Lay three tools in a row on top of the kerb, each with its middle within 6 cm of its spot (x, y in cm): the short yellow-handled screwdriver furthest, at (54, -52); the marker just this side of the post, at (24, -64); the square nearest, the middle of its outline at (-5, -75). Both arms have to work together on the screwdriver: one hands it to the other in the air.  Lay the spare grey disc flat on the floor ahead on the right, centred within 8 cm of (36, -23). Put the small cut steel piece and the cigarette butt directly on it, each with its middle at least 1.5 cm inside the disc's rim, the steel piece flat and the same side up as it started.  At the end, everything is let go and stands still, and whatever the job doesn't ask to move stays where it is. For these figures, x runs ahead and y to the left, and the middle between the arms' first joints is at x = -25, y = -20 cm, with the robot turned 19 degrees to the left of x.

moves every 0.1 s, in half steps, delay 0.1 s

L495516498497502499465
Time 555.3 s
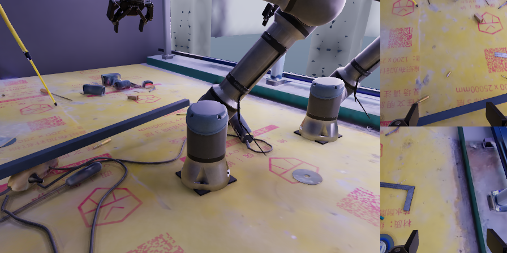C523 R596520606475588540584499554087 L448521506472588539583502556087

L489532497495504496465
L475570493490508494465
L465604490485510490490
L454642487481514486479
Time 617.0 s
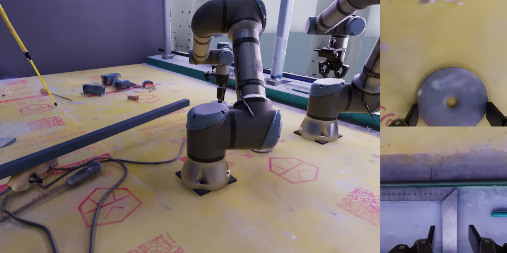C523 R674587589500600500440500580047 L545624623499600500527500596087

L515490494
L511488496
L507488496
L503490498
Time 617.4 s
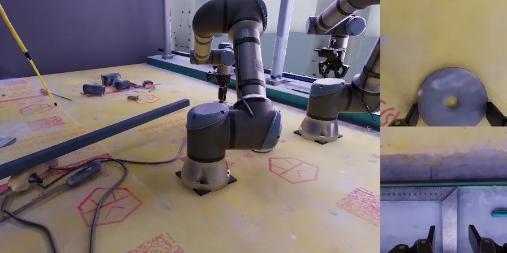C523 R674587589500600500440500580047 L547624622499600499527501596087

L502492499
L500492500
L500494500
L500496500
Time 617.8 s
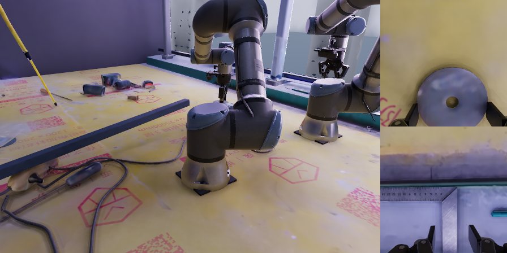C523 R674587589500600500440500580047 L547623622499600499527501596087

hold
hold
hold
hold
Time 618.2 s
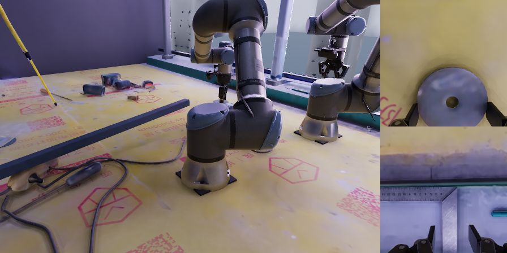C523 R674587589500600500440500580047 L547622622499600500527501596087

hold
L500506500
L500512500
L503514501
L504514500
L508514498
L511512496
L513510495
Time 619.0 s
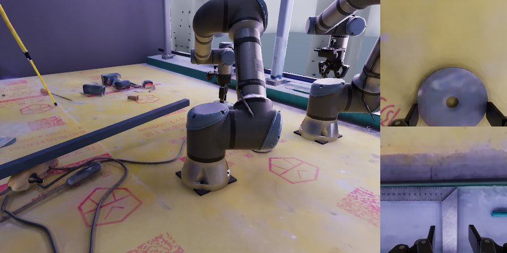C523 R674587589500600500440500580047 L547623622499600500527500596087

L515508494
L515508494
L515508494
L511506496
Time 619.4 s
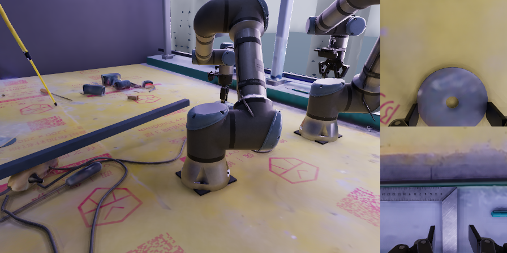C523 R674587589500600500440500580047 L549624621499600500527500596087

L508506498
L504504500
L502504499
L502504499
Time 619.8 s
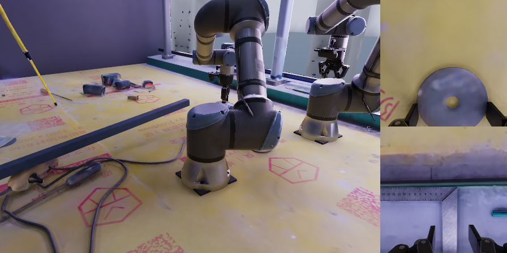C523 R674587589500600500440500580047 L550624621499600500527500596087

L500504500
L500504500
L500504500
L500504500
L500504500
L500504500
L499504498
L499504498
R481502504497504502460 L500502500
R465506508494508506460
R427512518490518515460 L500500500
R393518526487526521490
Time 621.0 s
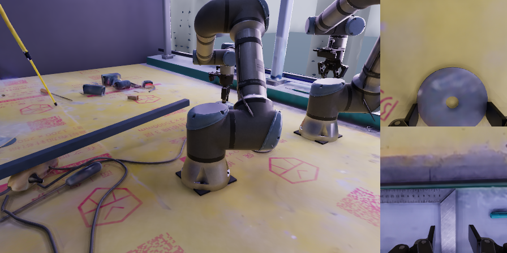C523 R672587589499600499441500581039 L550624621499600500527500596087

R353524536483536530468
R322530542479542537483
R300532548478548542493
R288534552478550547493
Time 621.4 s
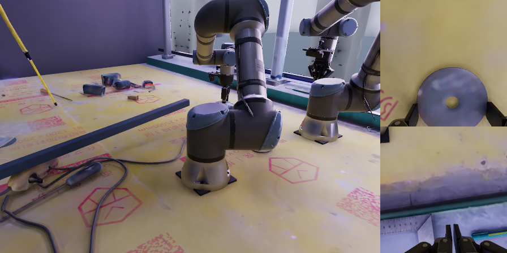C523 R659589592489599495450499587007 L550624621499600500527500596087

R280534554479552548500
R278536553482552549500
R278536553485552552500
R278536553488552552500
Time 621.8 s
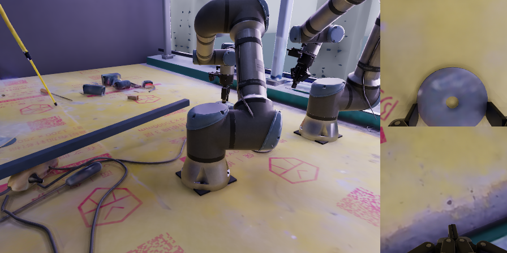C523 R633593599469595491470499595000 L550624621499600500527501596087

R278536553491552553500
R277536552494552554500
R279534551495552553500
R279534551498552554500
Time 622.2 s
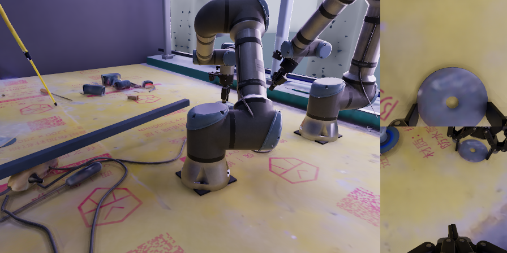C523 R603599608445584499495498600000 L550624621499600500527501596087

R292534546502548552500
R301534542502544549500
R324540537504536539500
R344548532502530533500
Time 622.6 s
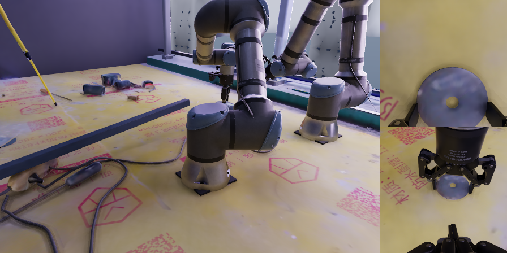C523 R578603615431571512515499599000 L550624621499600500527501596087

R370558525502520524500
R391564522502514515500
R418558518500508509500
R437550515500504504500
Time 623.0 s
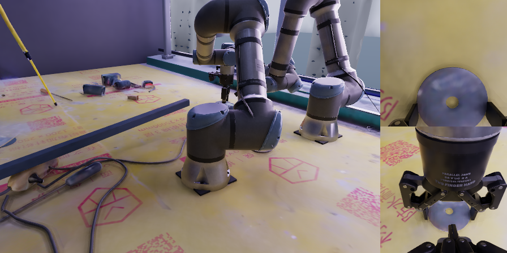C523 R562609618425563520525500597000 L550624621499600500527501596087

R459536509
R475522505
R488512502
R494506501
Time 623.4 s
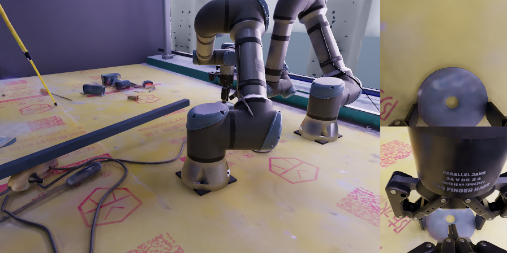C523 R556614619424562521526500596000 L550624621499600500527501596087

R498504501
hold
hold
hold
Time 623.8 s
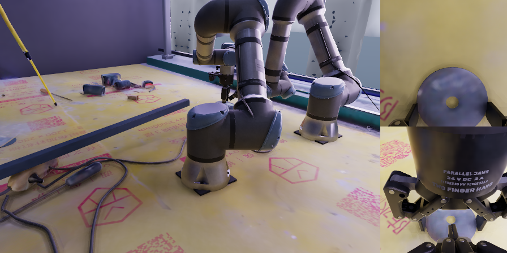C523 R555614620424562521526500596000 L550624621499600500527501596087

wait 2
R493508504
R487514505
R483520507
R481522506
R485522506
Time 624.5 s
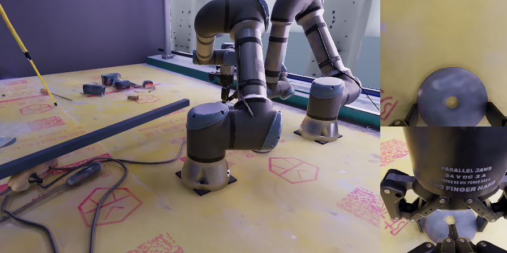C523 R554616620424562521526500596000 L550624621499600500527501596087

R489518504
R494516501
R497514502
R498510501
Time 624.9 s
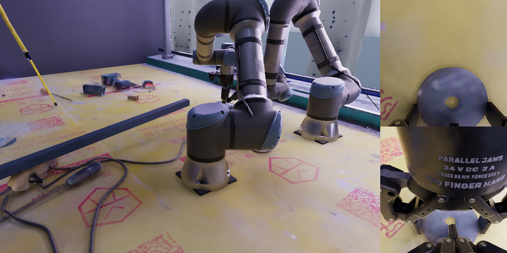C523 R553618621424562521526500596000 L550624621499600500527501596087

R500506500
hold
hold
hold
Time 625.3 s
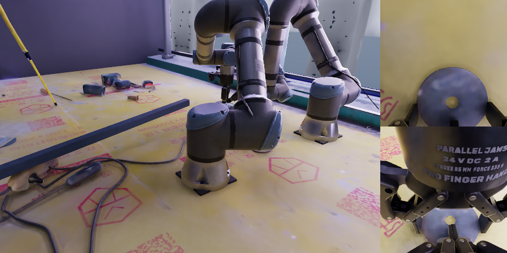C523 R553619621424562521526500596000 L550624621499600500527501596087

hold
R500502500
hold
hold
R500504500
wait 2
L502500499
L503500498
L508500498
L510498497
L511498496
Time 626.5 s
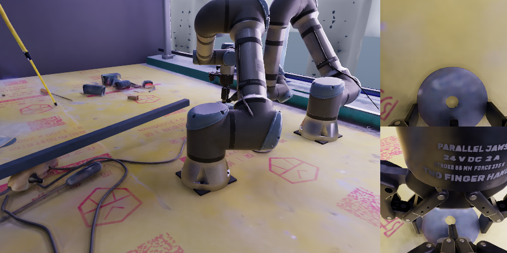C523 R553619621424561521526500596000 L550624621499600500527501596087

L511498496
L508498498
L506498499
L503498498
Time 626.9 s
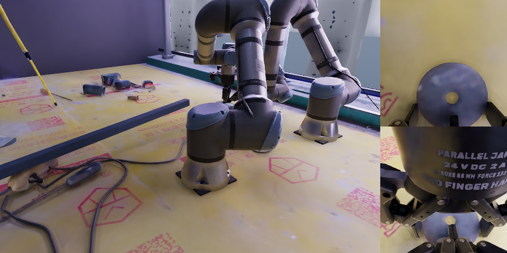C523 R553619621424561521526500596000 L551624621499600500527501596087

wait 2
L499484498
R500502500 L496470500
L477444499
L459420500
R508488498 L433418487503508498460
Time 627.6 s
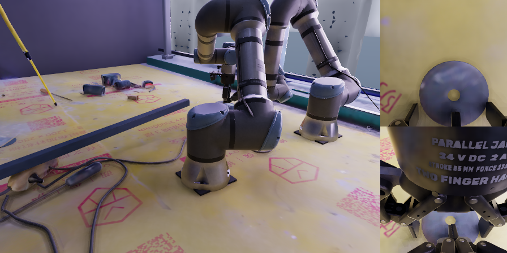C523 R552619621424561521526500596000 L552623620499600499527502596087

R514476497 L414426470503514498460
R542458488 L386446440502528499460
R565440482 L365462415502538499490
R599426472500500500540 L346474396502546499460
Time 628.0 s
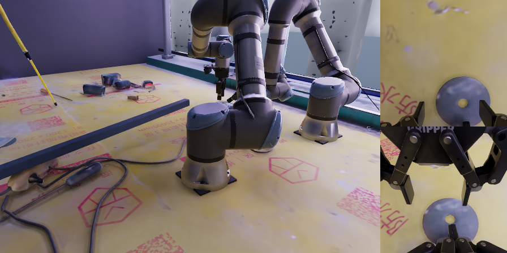C523 R554617620424562520526500596000 L541614617500600499533501595066

R626416464500500500540 L333480382502552499471
R639416461500500500540 L327484375502554499482
R642418459501500502540 L322486370502556499482
R626428464501500502540 L321486369502556499493
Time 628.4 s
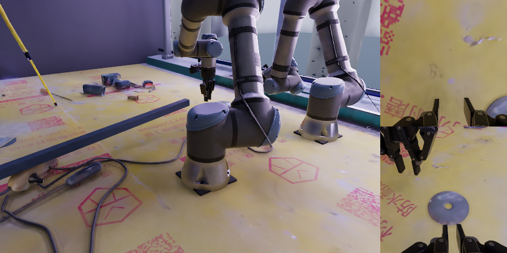C523 R568608617424562520526501596022 L522611603500600499551500586033

R612436467501500502540 L321488369503556501500
R586450473502500499540 L321488369501556502500
R566462479502500499540 L321488369501558502500
R542474485500500500534 L321488369501558502500
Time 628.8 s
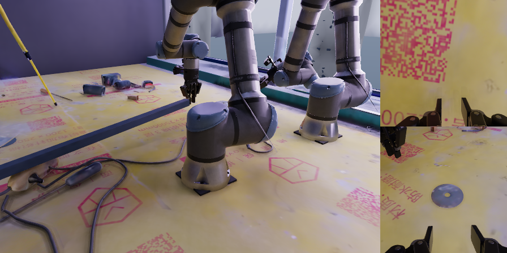C523 R582600613424562520526500596061 L500610588500600500570500571029

R527484492500500500519 L320488367500558500500
R513490495500500500508 L320488367502558499500
R508494498500500500507 L320488367502558499500
R503496498 L320488367503556501500
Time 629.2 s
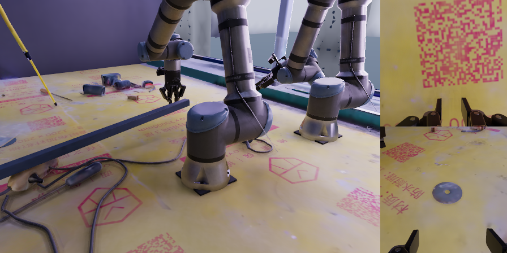C523 R586598612424562520526500596087 L478609572500600499585500552029

L321488369503556501500
L323488368501556502500
L323488368501556502500
L332488376501554502500
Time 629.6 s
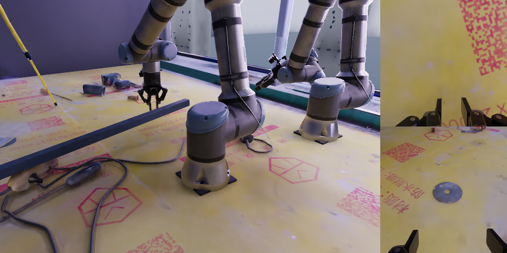C523 R586598611424562520526500596087 L457608556500600500595500530029

L342490382501550502500
L363490398500544500500
L381492411500538500500
L409492432500530500500
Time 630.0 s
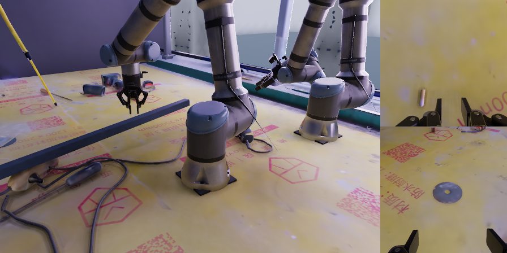C523 R586598611424562520526500596087 L438608542500600500600500509029

L429492448501522502500
L452492467501514502500
L470494480501508502500
L482494489
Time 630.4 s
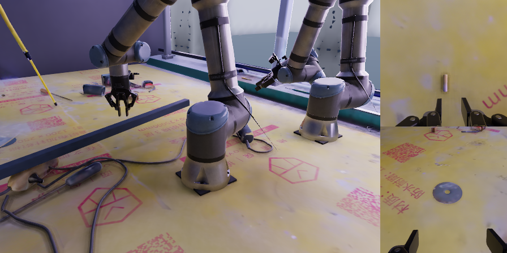C523 R586598611424562521526500596087 L429607535501600500600499499029

L488494495
L492494498
L496494500
L496496500
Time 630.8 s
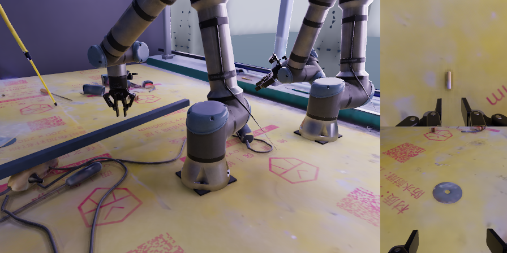C523 R586598611424562521526500596087 L428607534501600500600499498029

L498496501
hold
hold
hold
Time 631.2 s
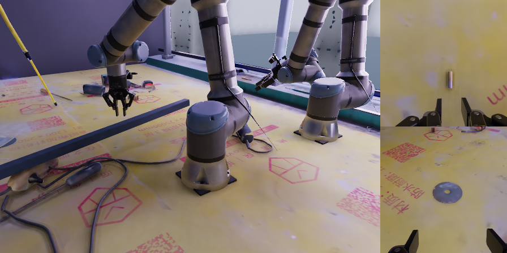C523 R586598611424562521526500596087 L427607534500600500600500498029

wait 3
L502514508
L504524519
L504546528
L503566535
L502572529
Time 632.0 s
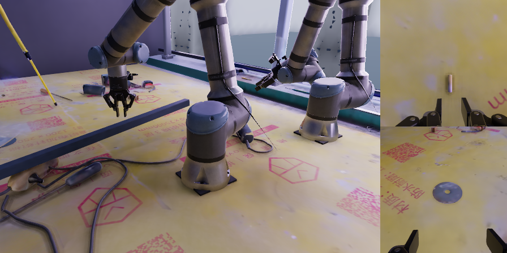C523 R586598611424562521526500596087 L427608535500600500600500498029

L502572520
L501560511
L502552503
L503536501
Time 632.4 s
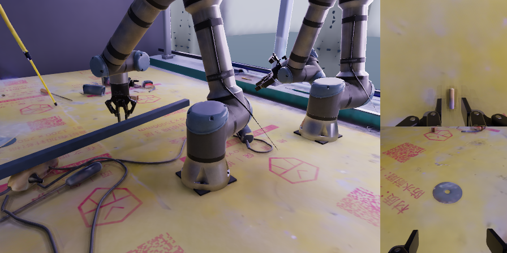C523 R586598611424562520526500596087 L427617539500600500600500498029

L502524499
L502516499
L502510499
L502506499499502498471
